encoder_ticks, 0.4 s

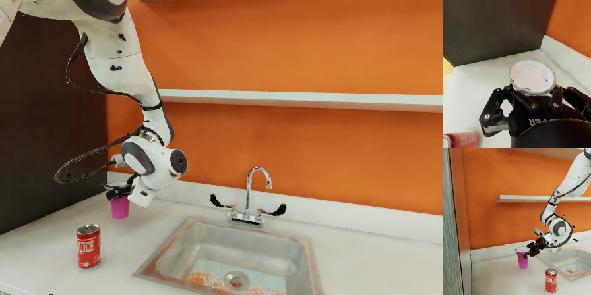R joints -6 24 9 -129 91 129 30, 560 186 238, 28 82 -51, 95 -32 0, 81. Camera -83 -360 548, 95 26 -15, 27 -96 5
1980,2319,2145,581,3083,3520,2388,81

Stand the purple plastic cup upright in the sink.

1979,2319,2145,584,3080,3515,2392,80
